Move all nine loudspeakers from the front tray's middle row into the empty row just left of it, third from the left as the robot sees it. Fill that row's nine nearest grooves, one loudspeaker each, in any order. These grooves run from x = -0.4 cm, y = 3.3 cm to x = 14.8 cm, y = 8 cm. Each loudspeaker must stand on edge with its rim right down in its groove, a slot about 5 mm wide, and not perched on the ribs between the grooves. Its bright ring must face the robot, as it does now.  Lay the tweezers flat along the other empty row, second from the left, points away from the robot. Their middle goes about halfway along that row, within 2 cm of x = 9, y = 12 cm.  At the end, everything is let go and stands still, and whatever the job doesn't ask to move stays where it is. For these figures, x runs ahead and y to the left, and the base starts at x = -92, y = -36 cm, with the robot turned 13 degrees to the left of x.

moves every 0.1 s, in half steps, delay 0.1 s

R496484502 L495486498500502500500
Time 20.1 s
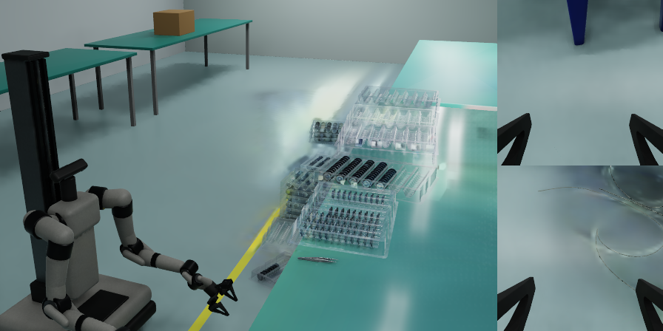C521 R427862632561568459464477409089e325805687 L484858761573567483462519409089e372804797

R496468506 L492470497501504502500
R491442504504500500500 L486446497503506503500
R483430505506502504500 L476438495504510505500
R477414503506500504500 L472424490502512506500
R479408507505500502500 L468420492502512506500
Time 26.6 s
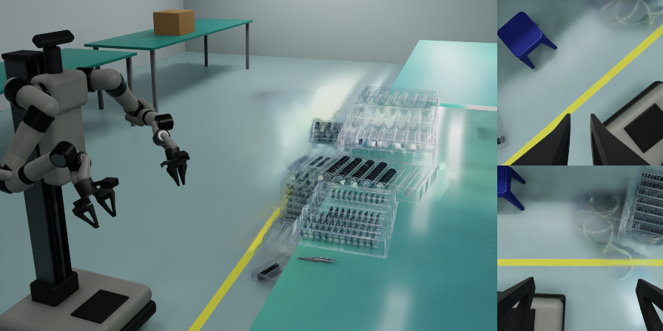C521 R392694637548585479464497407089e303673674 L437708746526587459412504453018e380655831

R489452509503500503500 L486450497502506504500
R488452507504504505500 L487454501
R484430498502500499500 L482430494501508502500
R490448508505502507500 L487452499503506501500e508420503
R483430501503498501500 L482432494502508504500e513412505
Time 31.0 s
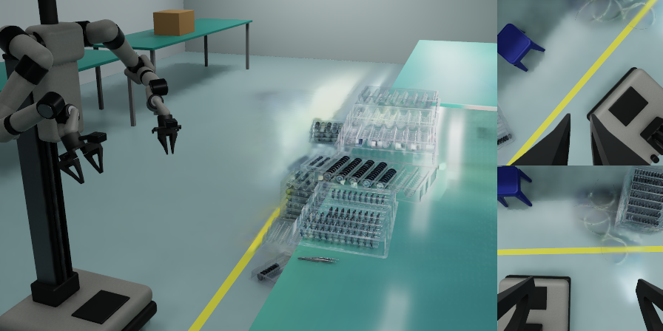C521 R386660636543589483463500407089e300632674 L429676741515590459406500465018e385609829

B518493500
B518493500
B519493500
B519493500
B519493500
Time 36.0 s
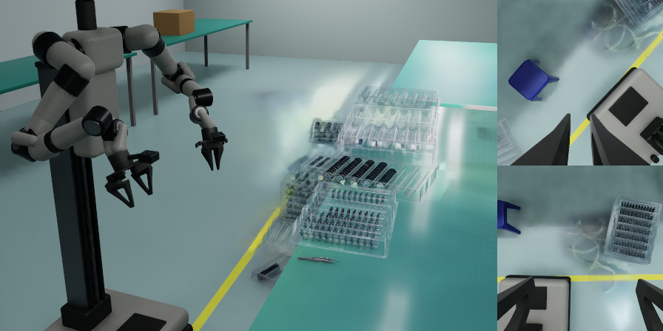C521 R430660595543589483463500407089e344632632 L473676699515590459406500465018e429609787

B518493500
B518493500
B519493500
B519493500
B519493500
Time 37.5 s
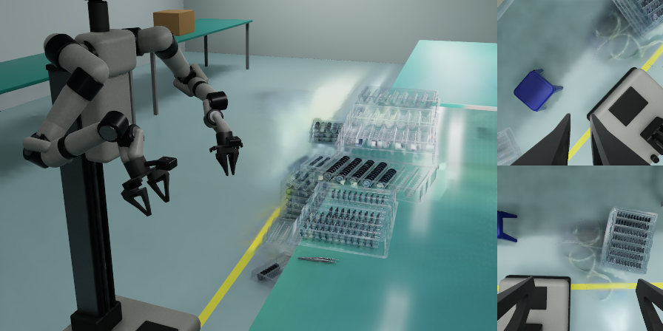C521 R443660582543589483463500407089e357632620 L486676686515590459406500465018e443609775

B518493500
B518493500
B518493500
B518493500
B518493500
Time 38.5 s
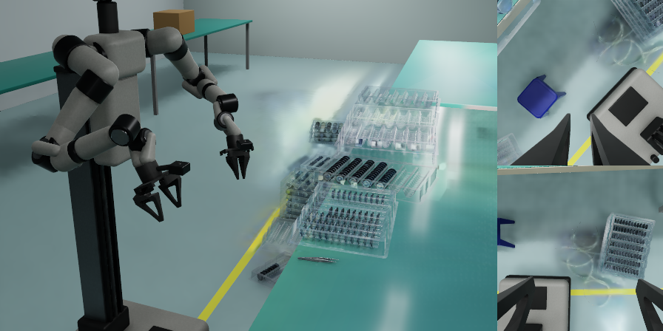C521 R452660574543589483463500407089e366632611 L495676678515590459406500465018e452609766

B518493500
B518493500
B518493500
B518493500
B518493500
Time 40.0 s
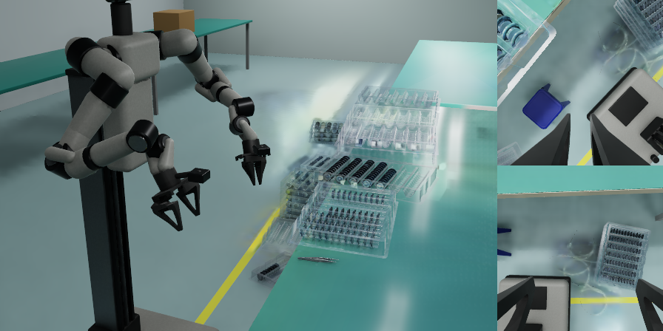C521 R465660561543589483463500407089e379632599 L509676665515590459406500465018e465609754

B519493500
B519493500
B519493500
B519493500
B518493500
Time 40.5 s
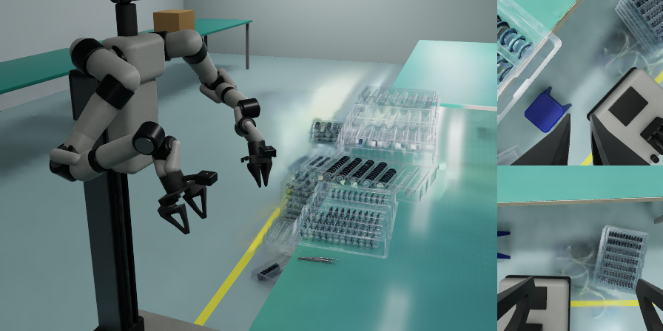C521 R470660557543589483463500407089e384632595 L513676661515590459406500465018e470609749

B518493500
B518494500
B519495500
B519496500
B519496500
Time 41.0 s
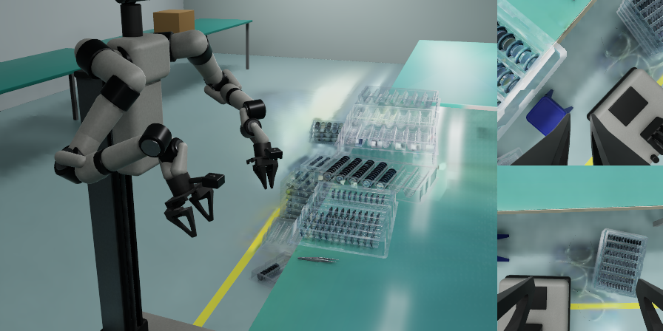C521 R475660552543589483463500407089e389632590 L518676657515590459406500465018e475609745

B519496500
B519496500
B519496500
B519496500
B519496500
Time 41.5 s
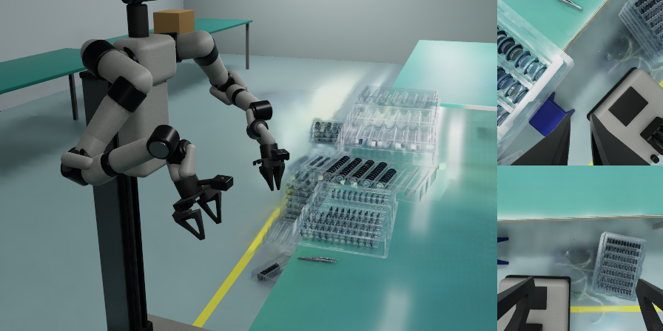C521 R480660549543589483463500407089e394632587 L523676654515590459406500465018e479609742

B519496500
B519496500
B519496500
B519496500
B519496500
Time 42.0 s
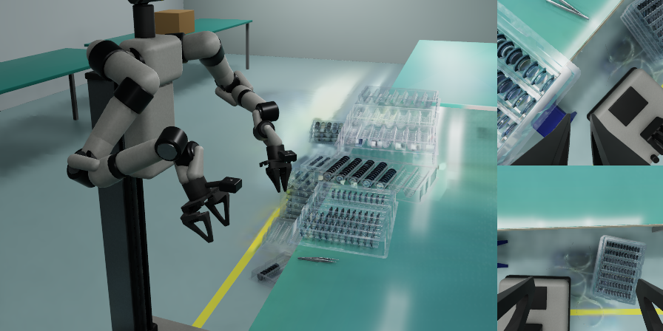C521 R485660546543589483463500407089e399632584 L528676651515590459406500465018e484609739

B519496500
B519496500
B519496500
B519496500
B519496500
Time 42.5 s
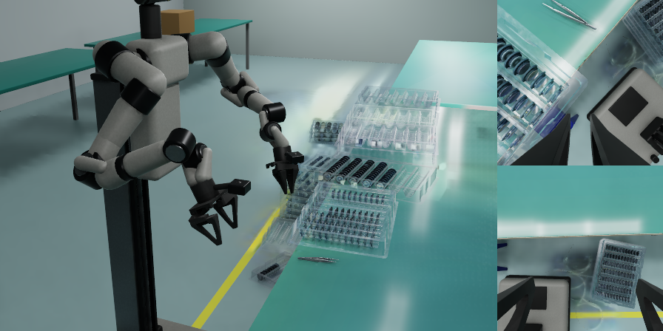C521 R490660543543589483463500407089e404632581 L533676647515590459406500465018e489609736

B519496500
B519496500
B519496500
B519496500
B519497500
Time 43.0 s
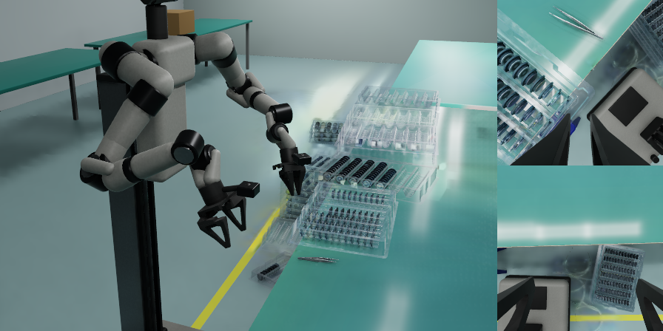C521 R495660540542589483463500407089e409632577 L538676644515590459406500465018e494609732

B519497500
B519498500
B519499500
B519499500
B520499500
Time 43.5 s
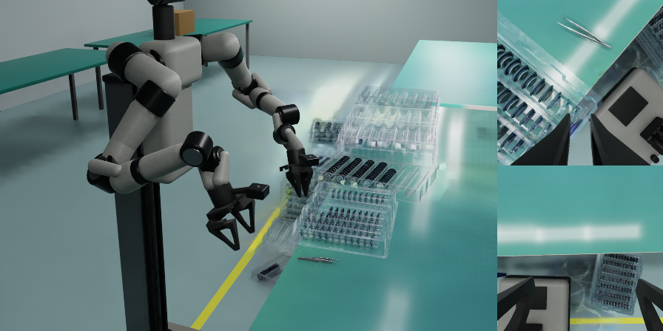C521 R500660537542589483463500407089e414632575 L543676641515590459406500465018e500609730

B520499500
B520499500
B519499500
B519499500
B519500500
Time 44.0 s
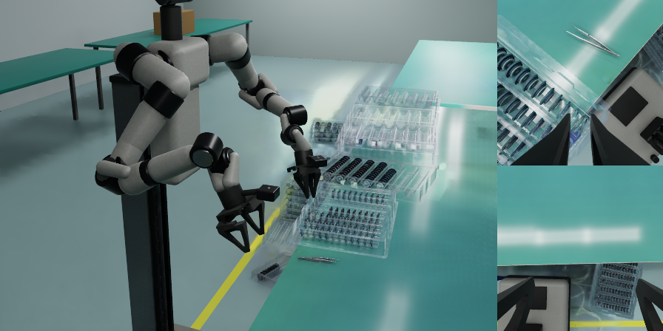C521 R506660534542589483463500407089e420632572 L549676639515590459406500465018e505609727

B519500500
B519500500
B519500500
B519500500
B519500500
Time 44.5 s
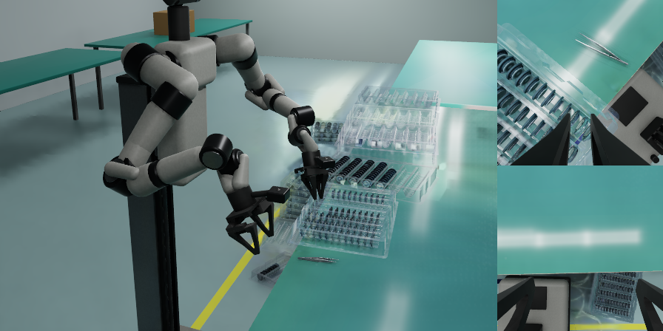C521 R511660532542589483463500407089e425632570 L554676637515590459406500465018e511609725

B519500500
B519500500
B519500500
B519500500
B519500500
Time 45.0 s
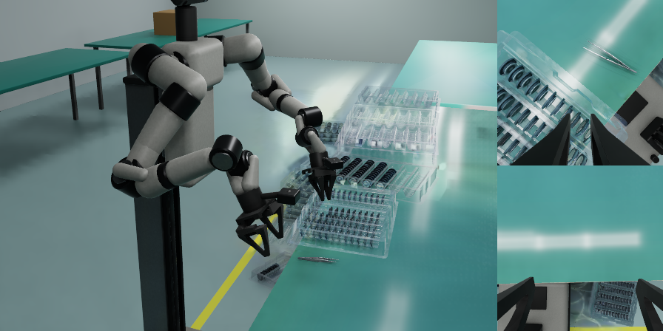C521 R517660530542589483463500407089e431632567 L561676634515590459406500465018e517609722

B519500500
B519500500
B519500500
B519500500
B519500500
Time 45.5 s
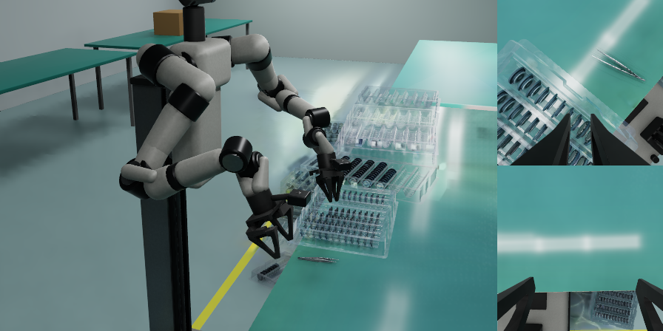C521 R523660527542589483463500407089e437632565 L566676632515590459406500465018e522609720

B519500500
B519500500
B514500500
B509500500
hold
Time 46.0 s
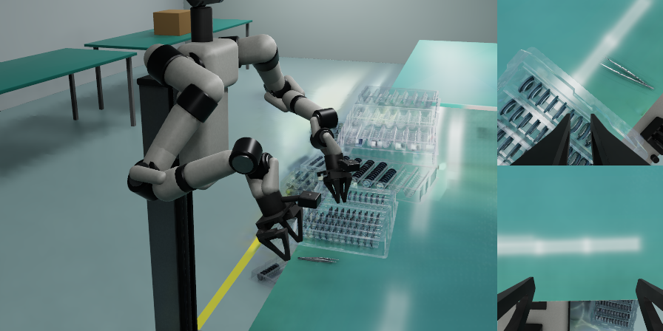C521 R527660525542589483463500407089e441632563 L571676630515590459406500465018e527609718

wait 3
L502498499498500501500e498498501
L510498494493500499500e494504502
L521496489488502496500e488510503
L535494485482502492500e482518503
L537496485477504492500e476524504
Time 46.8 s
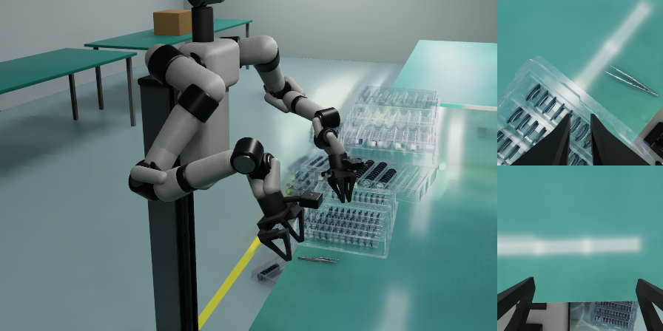C521 R528660525542589483463500407089e442632563 L576675628518586452406501466018e525611719

L538498488477508492500e469530504
L539500501480512489500e463532505
L538504513484516487500e457534507
L527510528488520488500e451534507
L514518544495524489500e445532508
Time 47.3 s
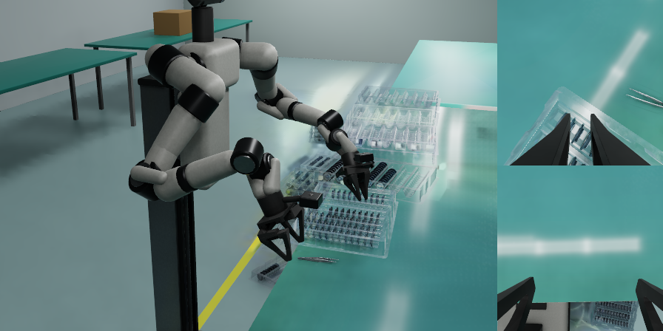C521 R528660525542589483463500407089e442632563 L587673628521575437403507476018e518617720

L501530560504528490500e441530509
L486542577514530492500e438526508
L474552593522530495500e437522509
L459560606528530499500e437518509
L449564616535528505500e438514508
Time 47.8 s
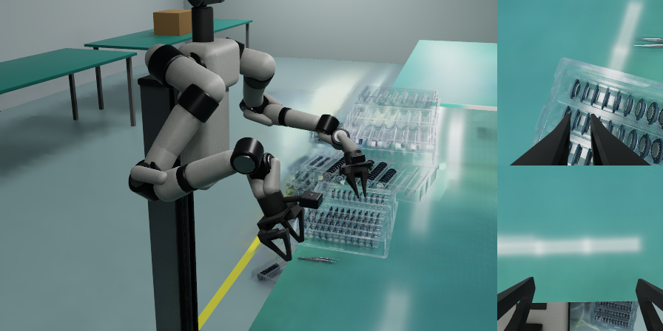C521 R528660525542589483463500407089e442632563 L587679646513579441402518504018e505624722

L442564621539524510500e442510507
L441556620538522513500e448508504
L442548611536518513500e452504505
L447538598531514511500e460502503
L455528575522510511500e468500502
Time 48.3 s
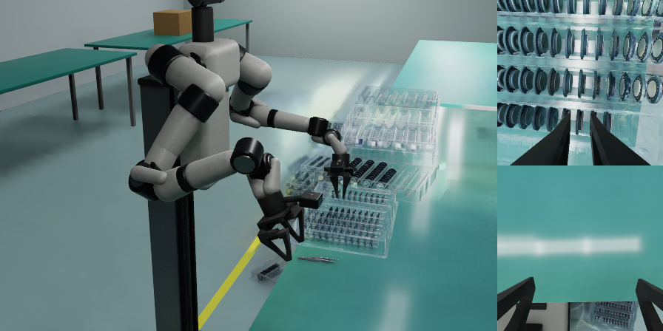C521 R528660525542589483463500407089e442632563 L576692675497595468404507528018e493626723

L470518547515506509500e481500501
L485508521506502504500e491498499
L494502507
L495502504
L496502502
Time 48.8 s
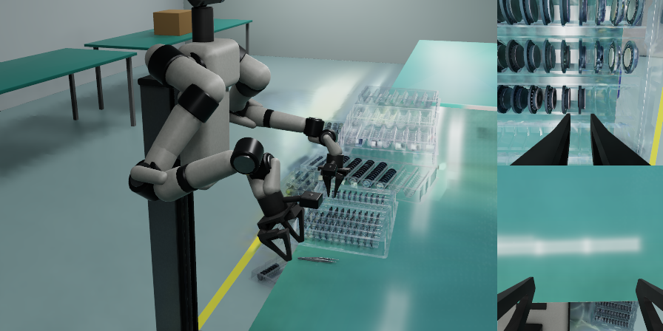C521 R528660525543589483463500407089e442632563 L571695683493597477405500531018e489627724

hold
L496500502
L496500502
hold
hold
hold
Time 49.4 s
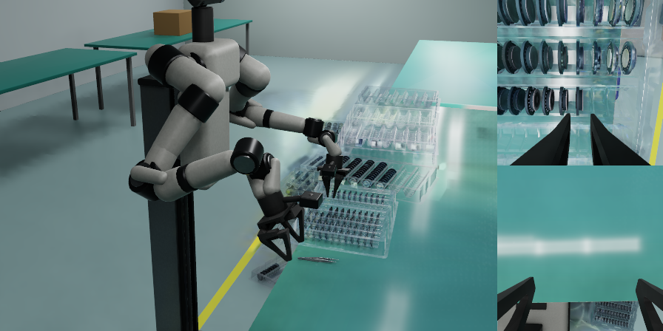C521 R528660525543589483463500407089e442632563 L571695683492597476405500532018e489627724

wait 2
L501508502
L503514501
L504516500
L506508493e515488509
L508506494e516484513
L506508498
